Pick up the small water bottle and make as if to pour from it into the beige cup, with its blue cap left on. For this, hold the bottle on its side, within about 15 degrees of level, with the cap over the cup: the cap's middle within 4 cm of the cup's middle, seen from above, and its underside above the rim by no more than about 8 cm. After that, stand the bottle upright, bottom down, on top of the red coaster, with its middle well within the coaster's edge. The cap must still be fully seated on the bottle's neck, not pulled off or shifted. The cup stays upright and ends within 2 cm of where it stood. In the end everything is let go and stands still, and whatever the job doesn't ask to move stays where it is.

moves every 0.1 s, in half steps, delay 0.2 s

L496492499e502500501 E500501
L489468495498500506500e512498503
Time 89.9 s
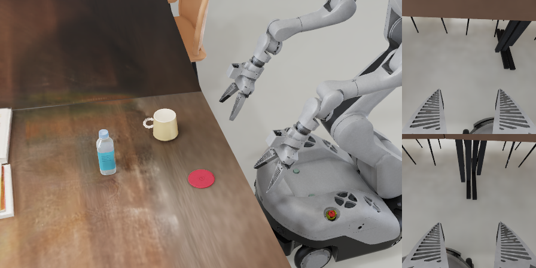C539 R525890762452587486473500596119e641784783 L553888653449585488473497596119e673784674 E500536

L480434490494500513500e523496507
L477406485493500517500e535494510
L477384485493500519500e538492511
L482368484492500521500e543490510
L488356484490498522500e547488511
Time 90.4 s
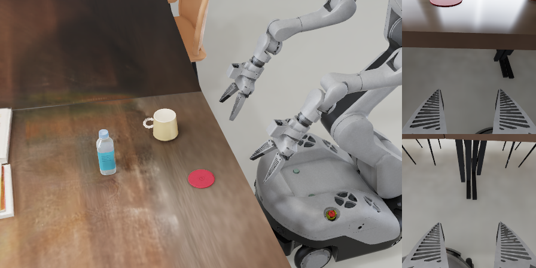C539 R525890762452587486473500596119e641784783 L546865650438577485473498596119e679783676 E500536

L494354486490498522500e547488511
L500362494492500521500e541488510
L505382497493500517500e535488510
L507408496494500513500e527490508
L507446498496500507500e515494504
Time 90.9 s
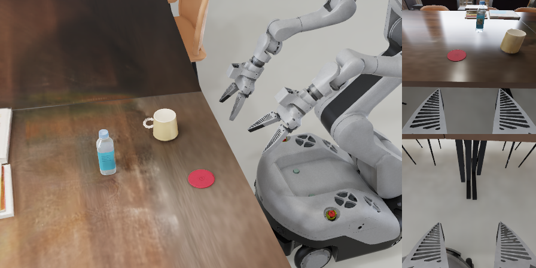C539 R525890762452587486473500596119e641784783 L544832648426564479472499596119e687781678 E500536

L506480500e506498502
L504498499
hold
hold
hold
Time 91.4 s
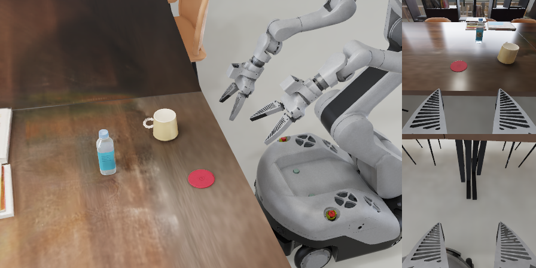C539 R525890762452587486473500596119e644784784 L545826647424561478472500596119e690780679 E500536

R552530515502500492500e521496506
R669588549507500475500e569486520
R765622576511500462500e606474530
R683580552508500473500e571480520
R623546535505500483500e544484513
R563522518503500490500e523492507
R531510509
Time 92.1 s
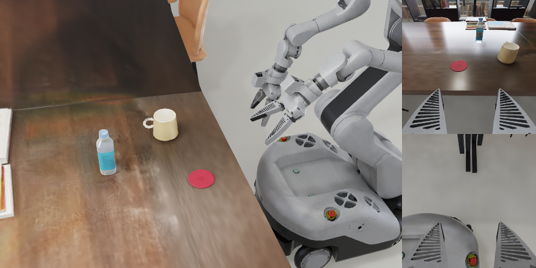C539 R565908774470595492473500596119e656781787 L545826647424561478472500596119e690780679 E500536

R506502502
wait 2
B505500500
B510500500
B515499500
B518499500
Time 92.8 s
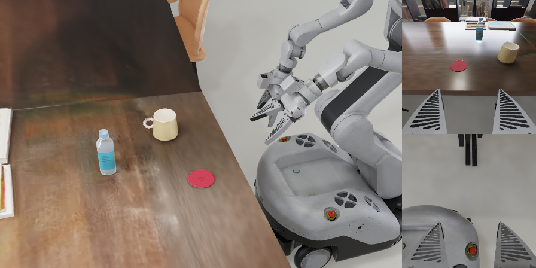C539 R568910775472596492473500596119e658780787 L545826647424561478472500596119e689780678 E500536

B520499500
B520499500
B521499500
B521499500
B521499500
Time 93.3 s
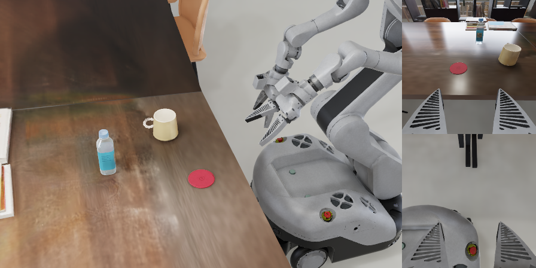C539 R563910773472596492473500596119e653780786 L540826646424561478472500596119e685780677 E500536

B521498500
B520498500
B520498500
B520498500
B520498500
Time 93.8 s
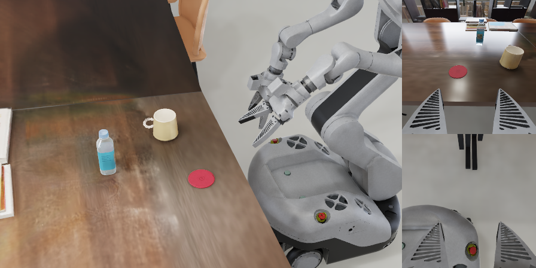C539 R557910772472596492473500596119e647780785 L534826644424561478472500596119e679780675 E500536

B521498500
B521498500
B521497500
B521497500
B521497500
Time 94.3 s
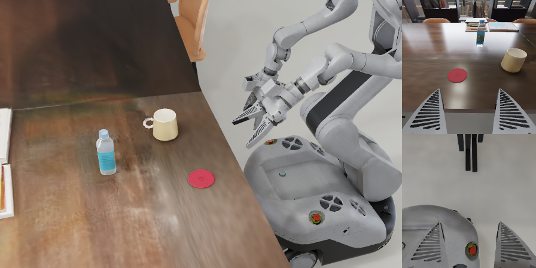C539 R551910770472596492473500596119e642780783 L528826643424561478472500596119e673780674 E500536

B521497500
B521498500
B520498500
B520498500
B520497500
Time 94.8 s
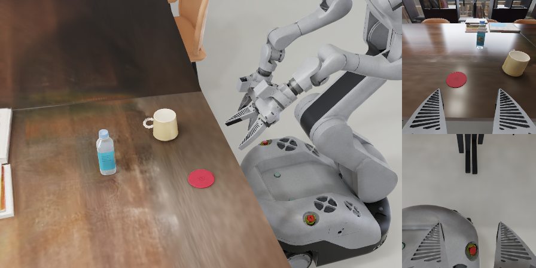C539 R545910769472596492473500596119e636780782 L522826641424561478472500596119e668780672 E500536

B520497500
B521497500
B521497500
B521498500
B521498500
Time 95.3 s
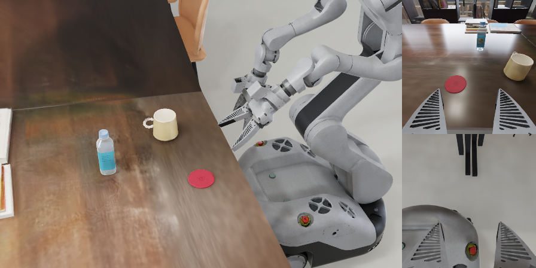C539 R540910767472596492473500596119e630780780 L516826640424561478472500596119e662780671 E500536

B520498500
B520498500
B520497500
B521497500
B521497500
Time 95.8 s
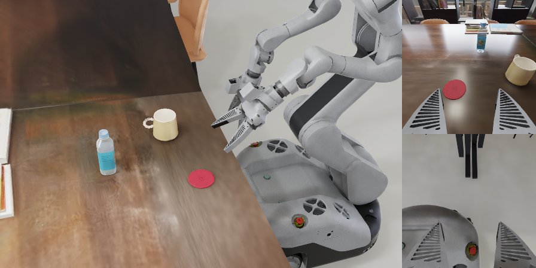C539 R534910766472596492473500596119e624780779 L511826638424561478472500596119e656780669 E500536

B521497500
B521498500
B520498500
B516498500
B511498500
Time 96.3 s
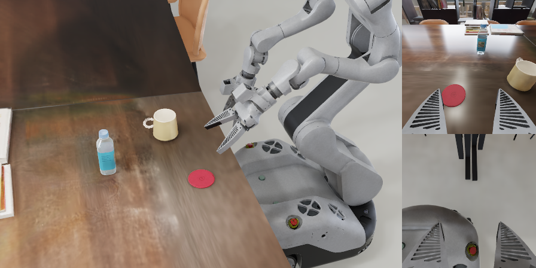C539 R528910764472596492473500596119e619780777 L505826637424561478472500596119e651780668 E500536

B506498500
hold
hold
hold
hold
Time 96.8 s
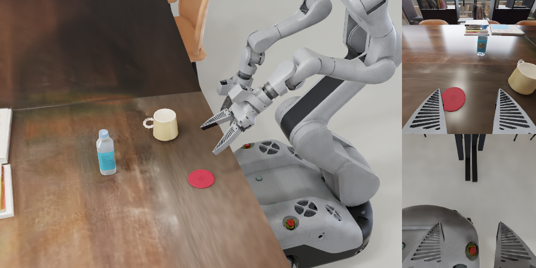C539 R526910764472596492473500596119e616780777 L503826636424561478472500596119e646780667 E500536

L492502500e492504500
L471508498e476508495
L445518497501502502500e455516489
L417522493502504507500e438518484
L390516491499506510500e418520481
L374512489499506510500e401518476
L361506491499506510500e389512473
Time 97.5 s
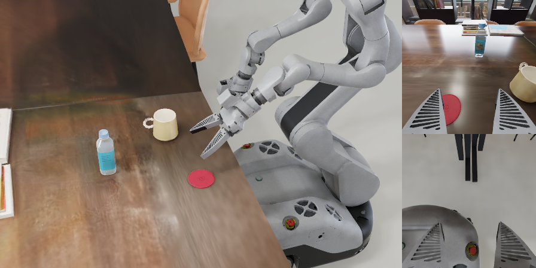C539 R526910764472596492473500596119e616780777 L488831635422559480475500597119e635783664 E500536

L353496491499506512500e384506471
L350486493499508512500e382496470
L359478493497508512500e384488471
L369470494497508510500e393482474
L383468496497506510500e405476477
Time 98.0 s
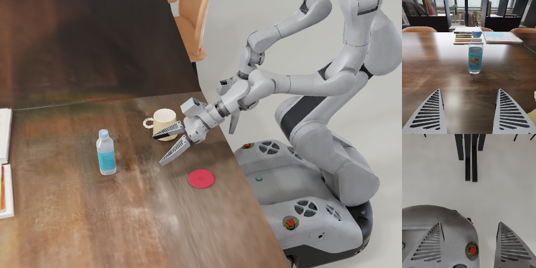C539 R526910764472596492473500596119e616780777 L451833633416552485482499598119e608783657 E500536

L403466497497506510500e421476479
L428472498498504506500e442480485
L455480498e463486491
L479486500e484494498
L491492502
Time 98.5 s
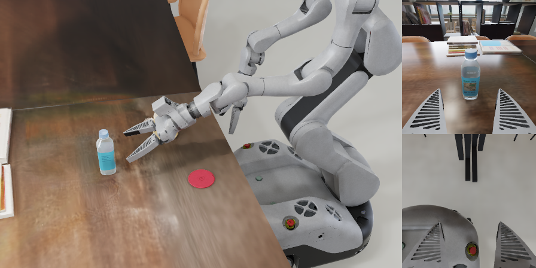C539 R526910764472596492473500596119e616780777 L434828633414549487485500599119e592780653 E500536

L496498501
L498498501
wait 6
L488506499499500502495
L478510498499500502495
L474512497500500500490
L472510496500500500490
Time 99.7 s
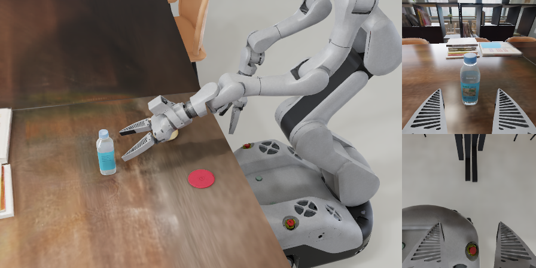C539 R526910764472596492473500596119e616780777 L430829633413548487485500599111e588778652 E500536

L472510496500500500490
L482506497500500500490
L482506497500500500491
L478512498
L474512497
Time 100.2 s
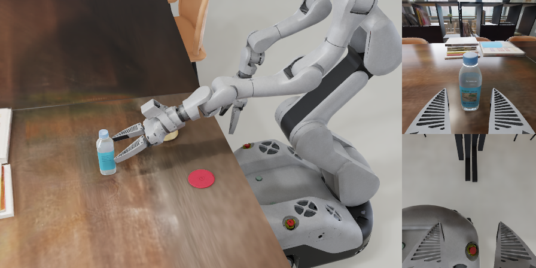C539 R526910764472596492473500596119e616780777 L425831632413548487485500599092e583775651 E500536

L474510497
L474508497
L476508497
L484504499
L488502499
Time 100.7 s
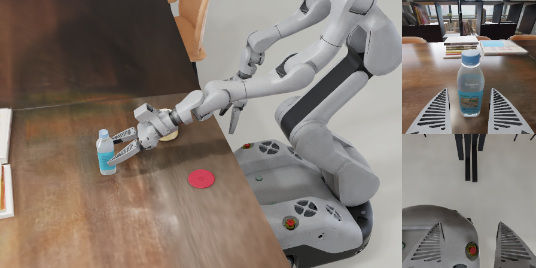C539 R526910764472596492473500596119e616780777 L419834631413548487485500599091e577772650 E500536

L488506499
L492504500502500501495
L496500501502500501495
L498500499502500501490
L500500500502500501490
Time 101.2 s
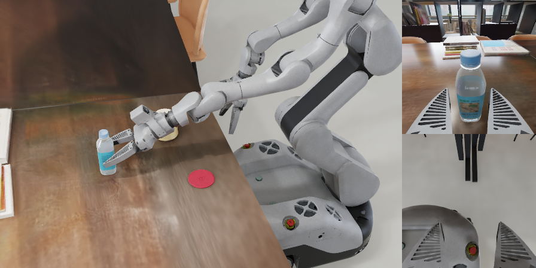C539 R526910764472596492473500596119e616780777 L417835631413548487485501599084e573769649 E500536

L499500502502500501490
L500500500502500499490
L500500500500500500490
L501502498500500500490
L501502498500500500490
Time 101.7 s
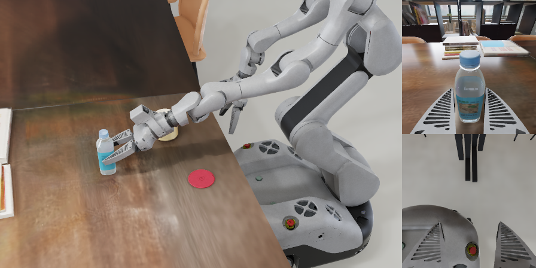C539 R526910764472596492473500596119e616780777 L417835631413548487486500599062e573769649 E500536

L502502499501500498490
L502504499501500498490
L502504501500500500490
L500502500500500500495
L500502500500500500495
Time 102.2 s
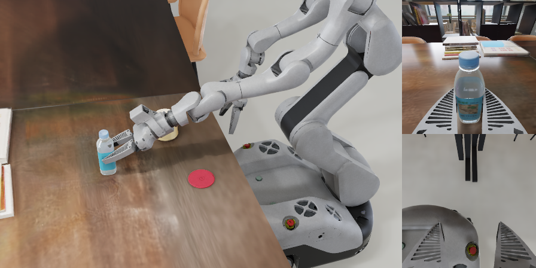C539 R526910764472596492473500596119e616780777 L417835631413548487486500599058e573769649 E500536

L500490500500500500495
L502478501500500500505
L500470500
L500470500
L500468500
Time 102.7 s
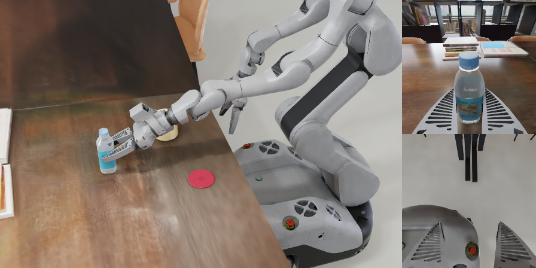C539 R526910764472596492473500596119e616780777 L417831631413548487486500599058e574770649 E500536

L499476502
L498488501
L498496501
hold
hold
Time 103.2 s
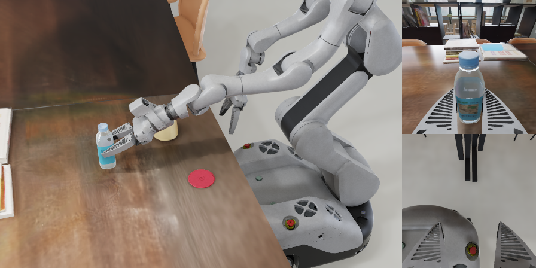C539 R526910764472596492473500596119e616780777 L417827631413548487485500599058e576771649 E500536

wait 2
L505498491492500498500e502502499
L517500463472500496500e513504489
L535500429445502495500e528508475
L550490412423506493500e541512464
L555470424408512494500e554512457
L559458463401520499500e563510454
L562454516399528502500e570508451
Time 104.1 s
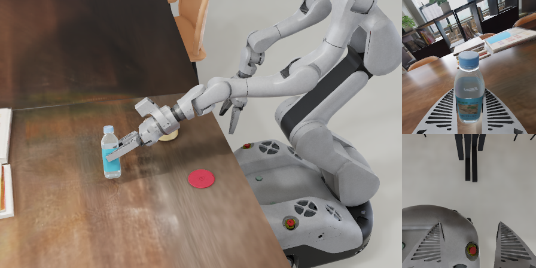C539 R526910764472596492473500596119e616780777 L425823617414539468492551585058e582772643 E500536

L567460577404536508500e574504452
L576474626416544509500e573502456
L587494654433546510500e570498460
L593508656450544509500e559494467
L586516629465536507500e547494474
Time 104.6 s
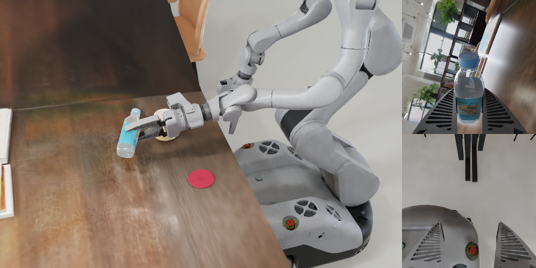C539 R526910764472596492473500596119e616780777 L442814642402508480504598522058e597773633 E500536

L558512581480522505500e529496485
L526506532491510502500e512498493
L506498508
L500496506
L500496506
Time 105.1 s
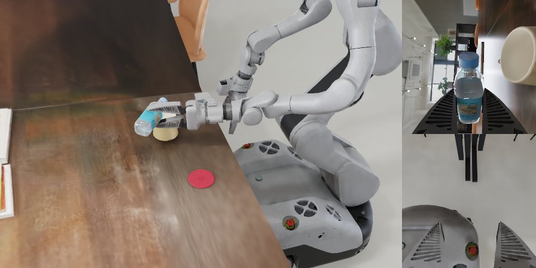C539 R526910764472596492473500596119e616780777 L454816659400503496503600504058e605772629 E500536

L500496506
L500498506
L501498504
hold
hold
hold
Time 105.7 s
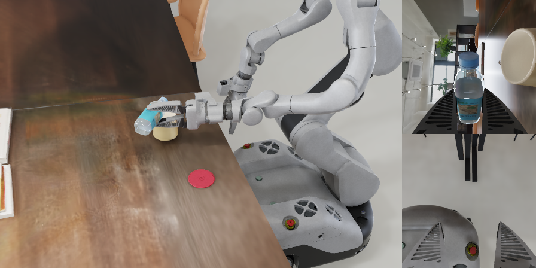C539 R526910764472596492473500596119e616780777 L454816660400503497503600504058e606773631 E500536

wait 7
L499498498508496500500e504506507
L498490487527486499500e513516520
L501486473553476496500e528528539
L513494456573466494500e546536557
L533514443588458492500e560542573
L557534431600454493500e575540588
L583552422604452494500e587532598
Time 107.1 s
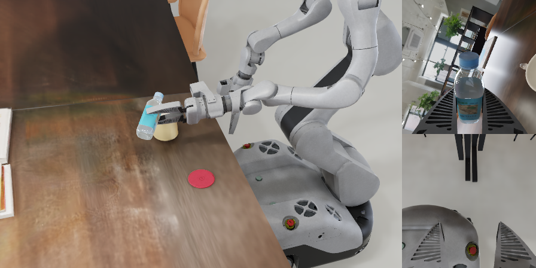C539 R526910764472596492473500596119e616780777 L455812648404511476497586551058e615778640 E500536

L606568420601452496500e594522602
L622572423592454497500e594510602
L628568431580458502500e588498598
L622556443563464504500e577490587
L601542460547472503500e558488566
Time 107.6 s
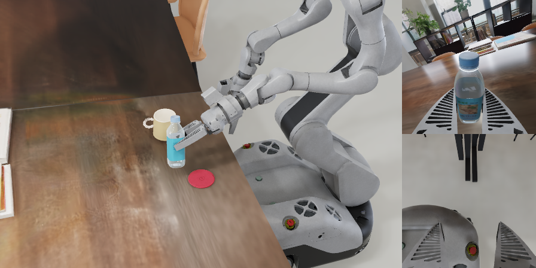C539 R526910764472596492473500596119e616780777 L481824624418540459465521591058e634783661 E500536

L563528483529484502500e534490541
L527516501513494499500e513496518
L507510506
L500506506
L500506506
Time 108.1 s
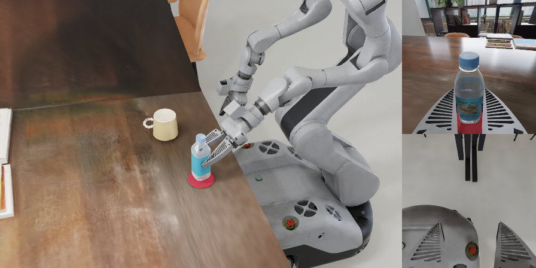C539 R526910764472596492473500596119e616780777 L495829617423547457452501588058e644782672 E500536

L500506506
L500506506
L501504504
hold
hold
hold
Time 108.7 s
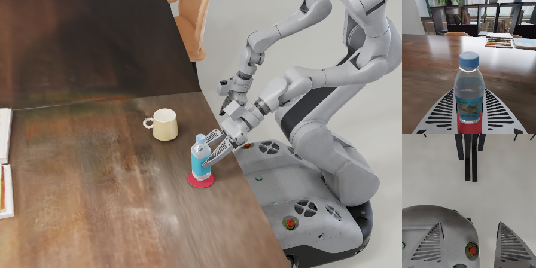C539 R526910764472596492473500596119e616780777 L495830618423548458452500588058e644782672 E500536

hold
L500510500
L500518500
L498518499
L499512498
L499508498
L499508498
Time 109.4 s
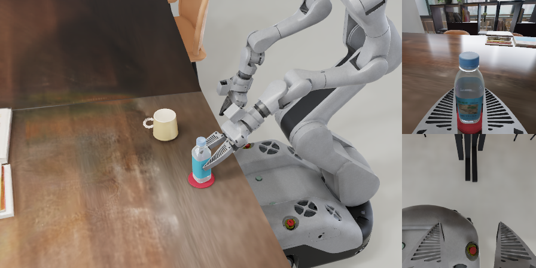C539 R526910764472596492473500596119e616780777 L496833618423548458452500588058e644782672 E500536

L501508498500500500534e502500486
L502508501500500500534e504498487
L500502500498500499519
hold
hold
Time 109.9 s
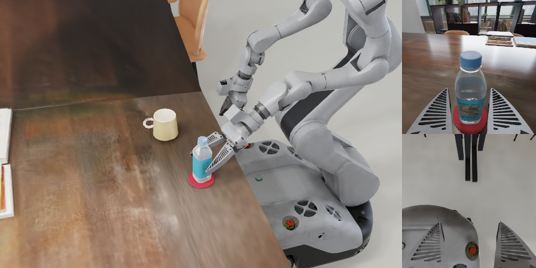C539 R526910764472596492473500596119e616780777 L496834618423548458452500588089e644781671 E500536

hold
hold
L507492504
L517484507
L523482509
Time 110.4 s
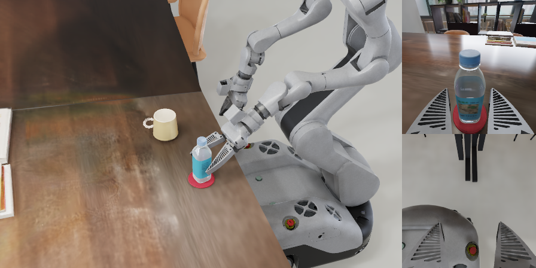C539 R526910764472596492473500596119e616780777 L496834619423548458452500588090e645781671 E500536

L524486511
L526486512
L526486510
L523488509
L523488509
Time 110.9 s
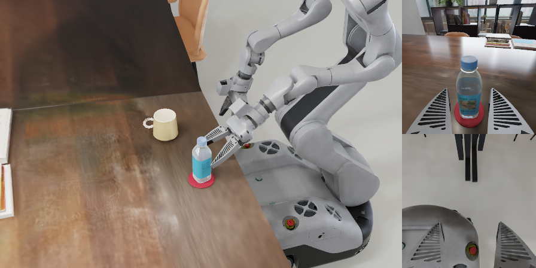C539 R526910764472596492473500596119e616780777 L501829621423547458452500588090e650779673 E500536

L524486509
L524486509e525488499
L524486511e526488497
L523486513
L525486513
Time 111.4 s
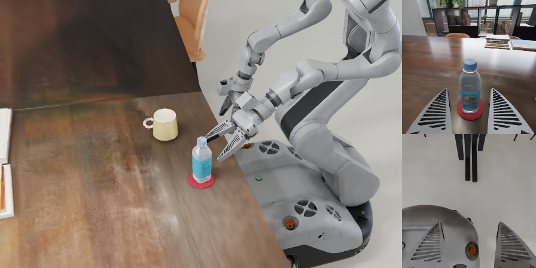C539 R526910764472596492473500596119e616780777 L506824624423547457452501588090e655776674 E500536

L521490512
L512496508
L506500502
hold
hold
